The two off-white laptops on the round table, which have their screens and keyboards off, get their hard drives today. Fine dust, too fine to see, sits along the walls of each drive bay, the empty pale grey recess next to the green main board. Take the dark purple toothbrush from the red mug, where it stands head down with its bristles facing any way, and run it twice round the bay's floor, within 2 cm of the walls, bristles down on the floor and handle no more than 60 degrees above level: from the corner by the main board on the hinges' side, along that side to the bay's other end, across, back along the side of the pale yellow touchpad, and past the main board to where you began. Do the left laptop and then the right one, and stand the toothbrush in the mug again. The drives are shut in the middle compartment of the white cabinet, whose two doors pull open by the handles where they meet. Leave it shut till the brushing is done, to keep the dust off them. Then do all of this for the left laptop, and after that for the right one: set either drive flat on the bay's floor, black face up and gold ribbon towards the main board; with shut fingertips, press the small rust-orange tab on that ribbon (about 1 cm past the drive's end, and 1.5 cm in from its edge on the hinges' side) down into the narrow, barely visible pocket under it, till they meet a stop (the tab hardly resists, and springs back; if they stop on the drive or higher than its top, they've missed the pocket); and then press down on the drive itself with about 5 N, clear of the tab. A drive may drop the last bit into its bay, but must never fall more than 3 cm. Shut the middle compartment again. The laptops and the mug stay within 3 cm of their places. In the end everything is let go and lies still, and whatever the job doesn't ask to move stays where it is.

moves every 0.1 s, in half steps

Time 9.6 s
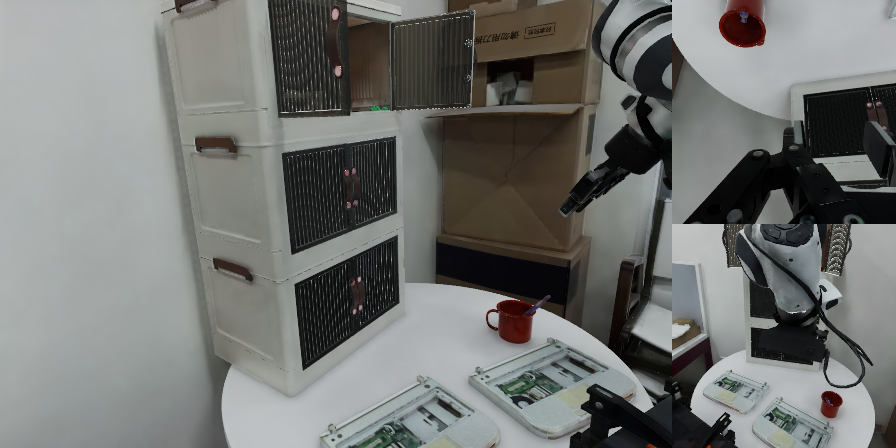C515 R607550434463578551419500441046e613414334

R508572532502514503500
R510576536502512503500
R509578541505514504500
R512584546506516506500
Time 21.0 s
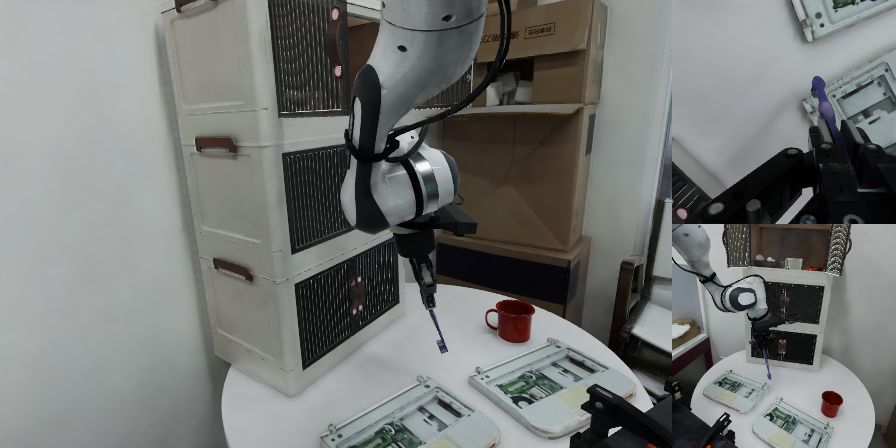C515 R541593433521597511507510401012e544454340

R460512480504494469490
R459512476503494467490
R451510469503494463490
R459506479504494469490e466550457
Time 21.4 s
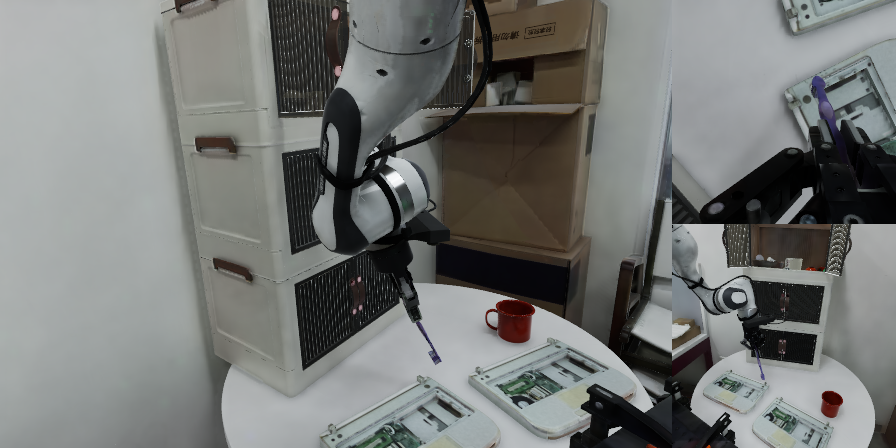C515 R533596426532594511513507401012e539460333

R454508475506496468490e468552456
R453508470506496468490
R445512461505498466490
R454510472504498472490
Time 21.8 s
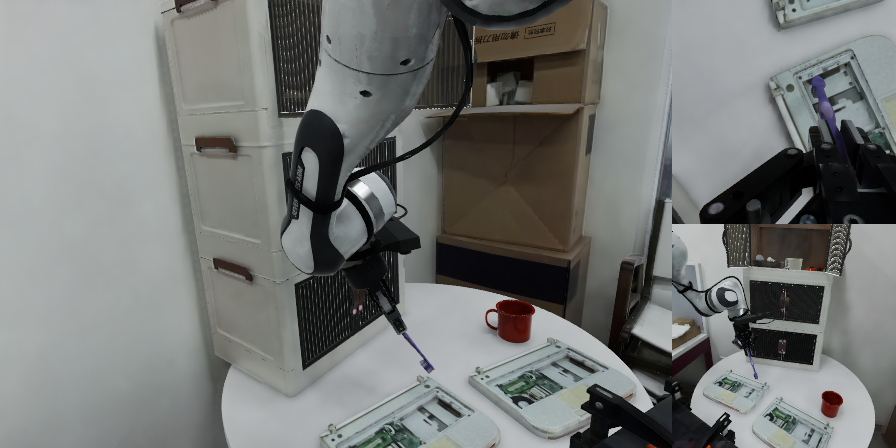C515 R525598419543590511517504402012e535465328

R453512466505498471490
R452516461504498469490
R445518454505500466490
R456514466506500472490
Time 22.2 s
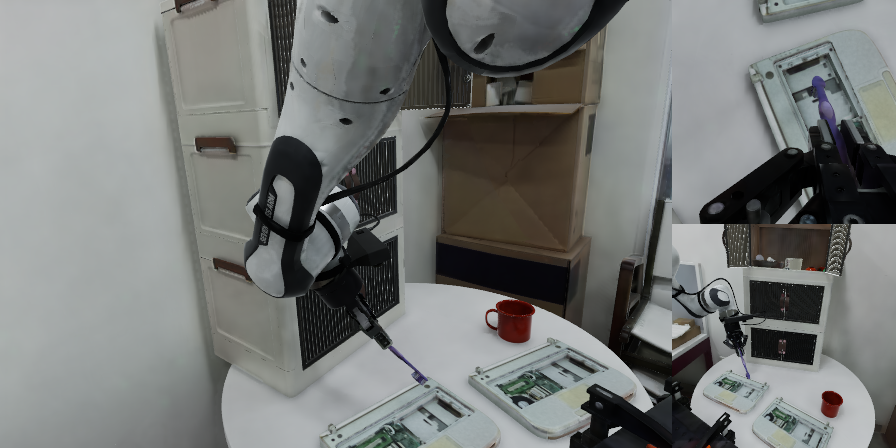C515 R517600411553584510520500402012e533472324

R461530475506500475490
R473540484508500479490
R479546489506500480490
R485542495507502484490e493560516
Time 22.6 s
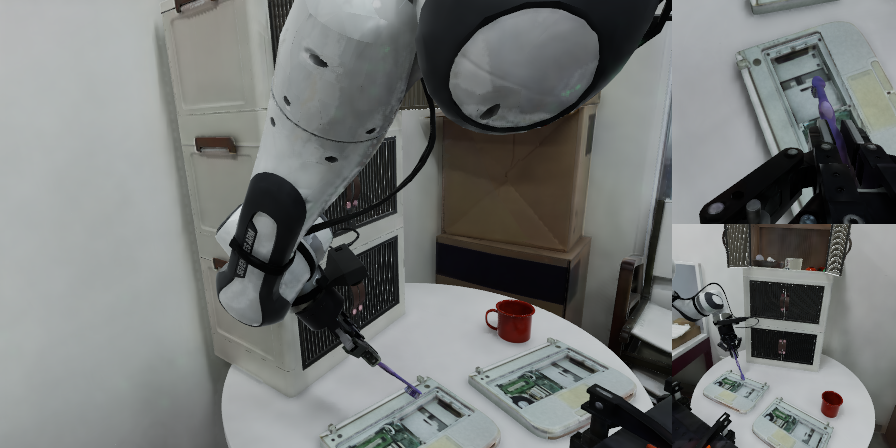C515 R512605406560580511521498402012e531480323

R492540503506502487490
R495534508506504491490
R500528512506504494490
R502524511506504494490
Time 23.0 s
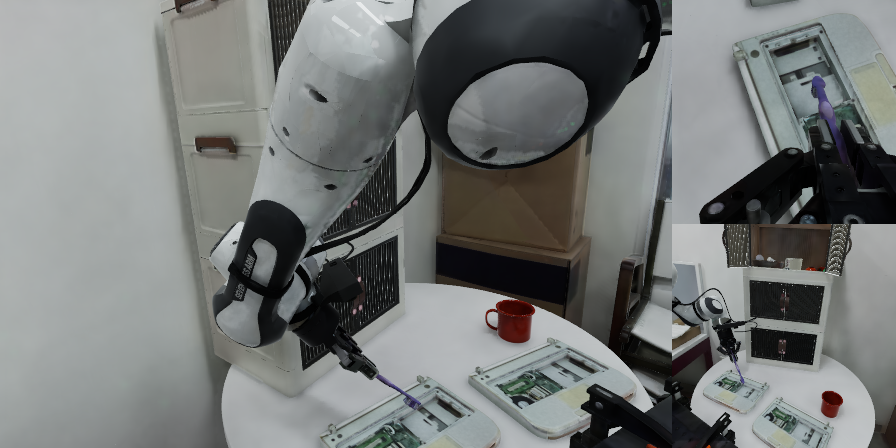C515 R512610406561578512521498402012e530485325

R501520509506504494490
R499520506506504494490
R500520504506504494490
R502520503506504494490
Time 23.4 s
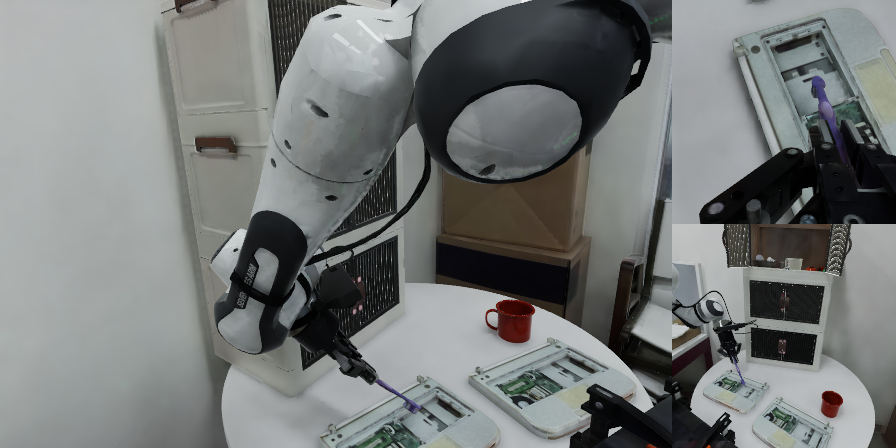C515 R511613406562578512521498402012e530488326

R502516503506504494490
R502510503504504495490
R502506503505504497490
R502502503505504497490
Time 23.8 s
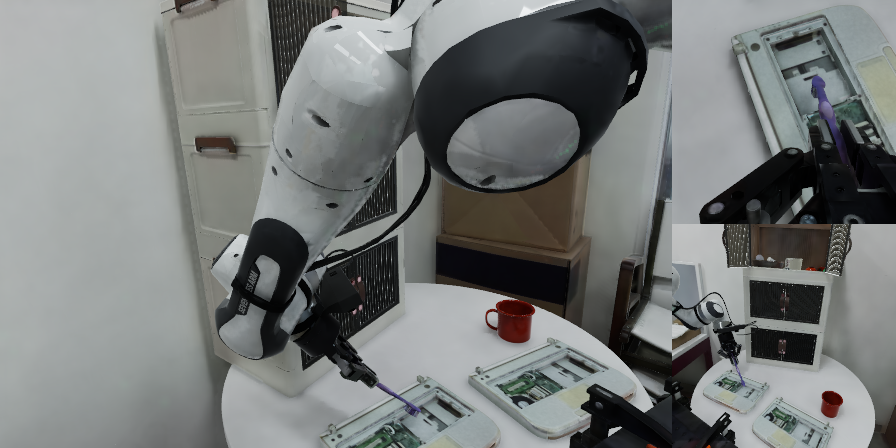C515 R511614407562578512521498402012e530489327

R501500502505504497490
R501500502505504497490
R501500502504502495490
hold
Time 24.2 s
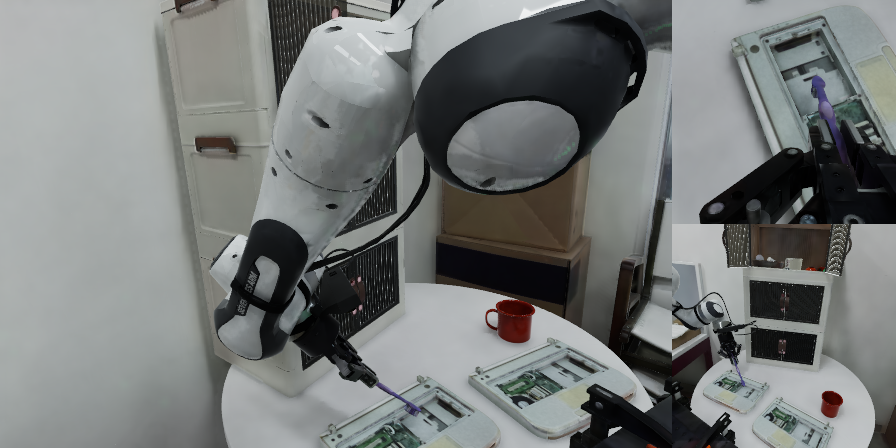C515 R511614407563577512520499402012e530489327

hold
hold
hold
hold
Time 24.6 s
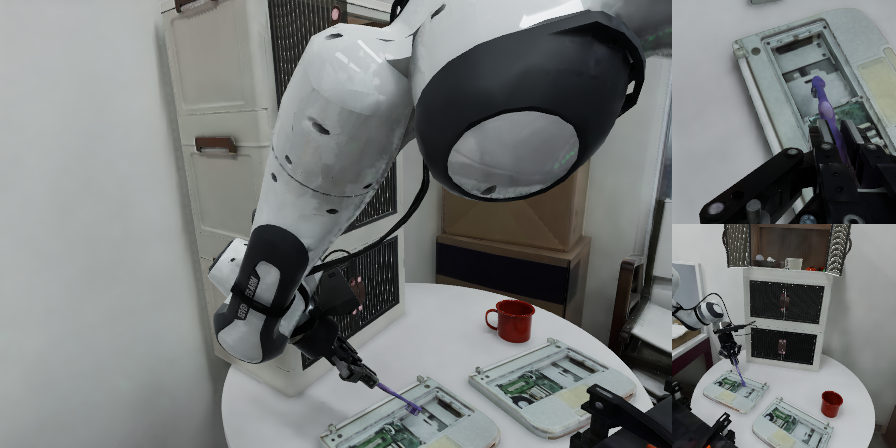C515 R512615407564576513520500402012e530491327

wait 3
R492512503499500506490
R484526508498500508490
R489522502496498512490
R498518497493498519490
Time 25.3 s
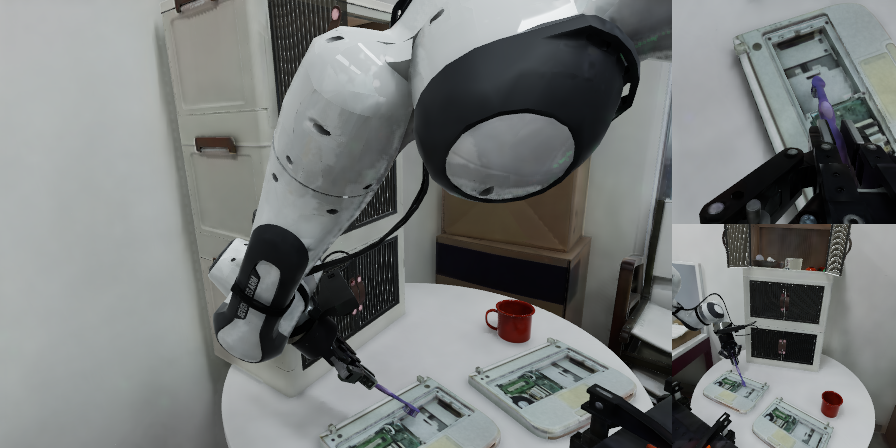C515 R511616408562577513520500402012e530491328

R500516496492498521490
R501514490491498524490
R493512488491500524490
R483512487492500526490
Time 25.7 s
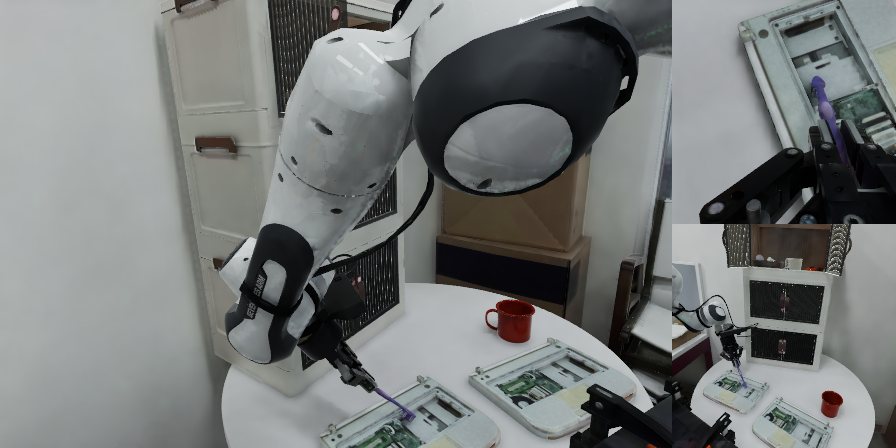C515 R511619409557581513521501402012e531490329

R501506497493500519490
R522506510494500513490
R536504516495500510490
R545502519495500510490
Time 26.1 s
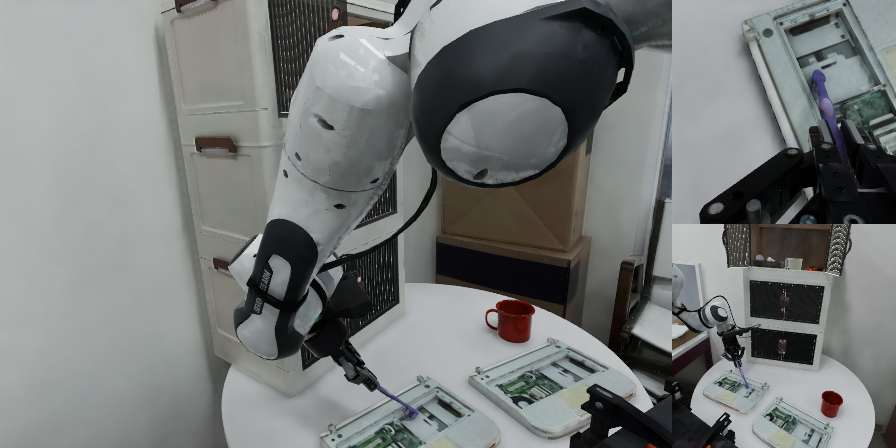C515 R513620411555582513521501402012e531489330

R545500519495498510490
R541496517495498510490
R540492515495498510490
R537490515496500509490e506462513
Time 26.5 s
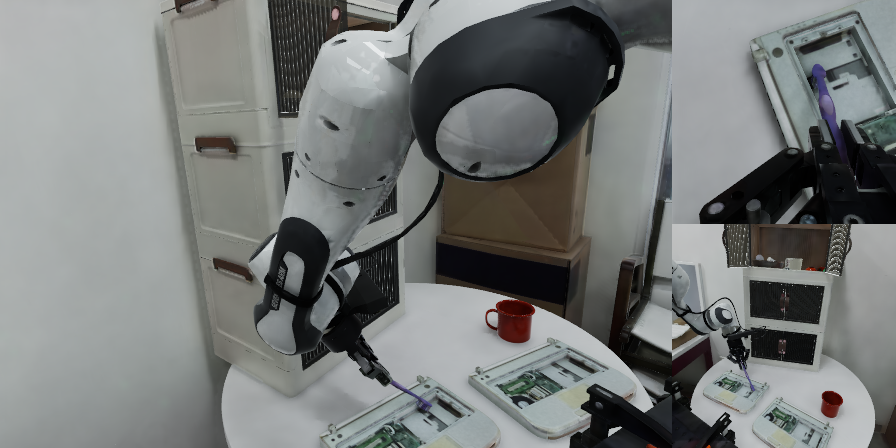C515 R519621416555583513521501402012e531488332

R538490516496500509490
R538490516496498509490
R542490519495498508490
R545490519495496508490
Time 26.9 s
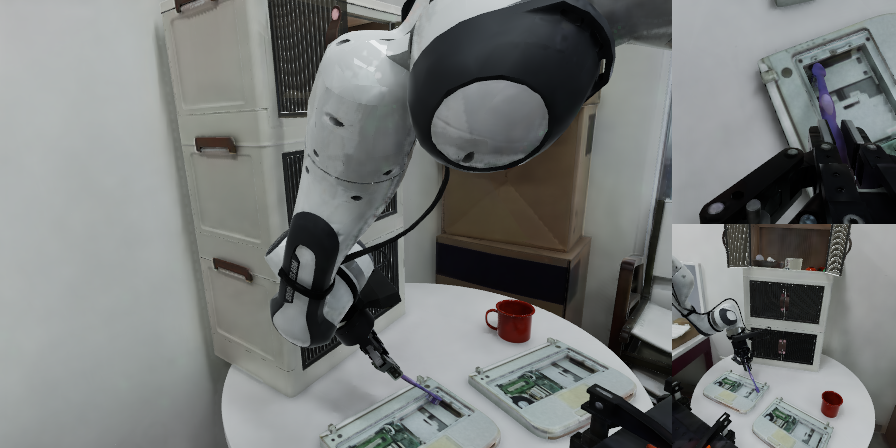C515 R524621420554583512520501402012e532487334

R537490515495496508490
R537492515497496507490
R532494483497498507490
R527496453495498508490
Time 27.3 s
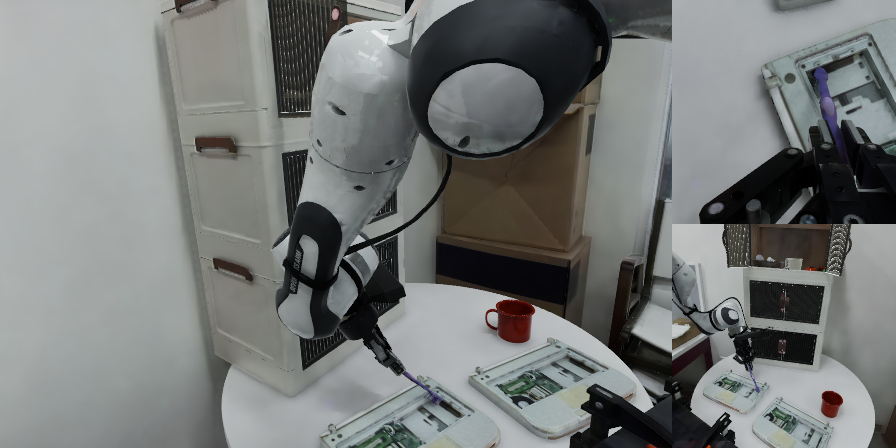C515 R525619420552585511520501402012e532485335

R536498440495498508490
R545500432494498506490
R549500434495498503490
R549498439
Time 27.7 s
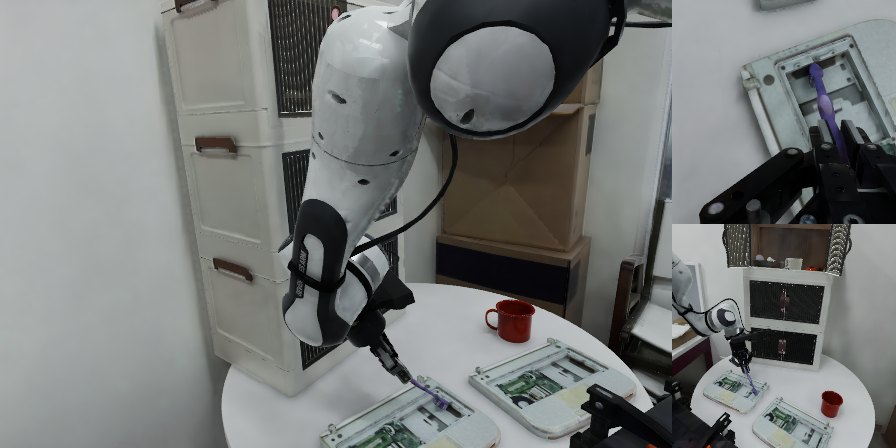C515 R528620414552585511520500402012e532481333

R552496440
R555494437497500507490e504446472
R549496446497502507490e505452478
R544498454499502506490
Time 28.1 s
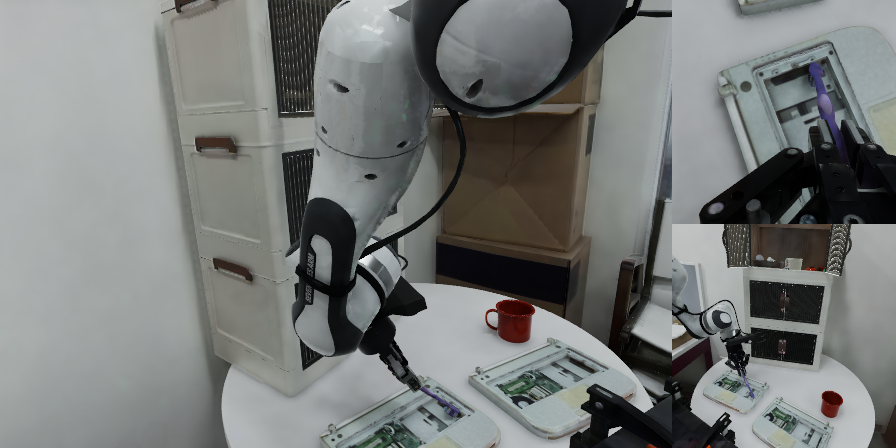C515 R531620409551585511521500402012e532478330

R508500474498502508490
R471502492497500511490
R462504495497500514490
R456502485498504513490
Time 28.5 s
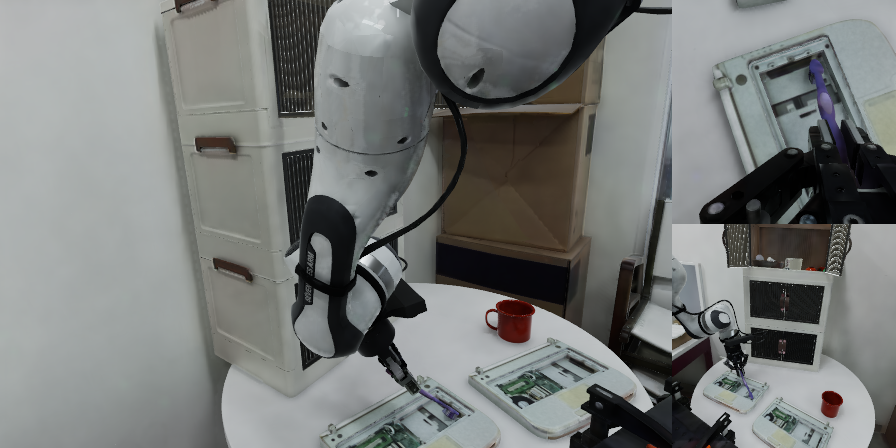C515 R529621408549586511522500402012e532477329

R462498472500506512490
R465496463499508510490
R466494457498508508490
R464492457497508507490
